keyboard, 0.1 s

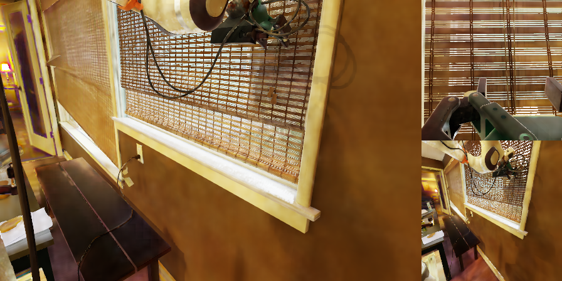R 182 -45 751, 66 49 57, -65 -1 76, 67. Camera 636, 1 31 95, 100 -2 0

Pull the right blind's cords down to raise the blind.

> d1 f1 x41
